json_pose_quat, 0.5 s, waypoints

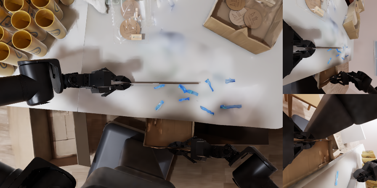R 132 -95 -35, -33 73 -60, 94 22 -25, 3. L 322 167 28, 27 -73 -63, -94 -33 -2, 3. Camera 265 124 851, 5 -3 -100, 33 -94 4
{"right": {"position": [0.132, -0.095, -0.035], "rotation": [0.407, -0.600, -0.665, -0.180], "gripper": 0.003}, "left": {"position": [0.322, 0.167, 0.028], "rotation": [0.243, 0.735, -0.525, 0.354], "gripper": 0.003}}

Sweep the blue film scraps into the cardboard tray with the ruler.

{"right": {"gripper": 0.000}, "left": {"position": [0.282, 0.154, 0.028], "rotation": [0.256, 0.717, -0.555, 0.337], "gripper": 0.000}}
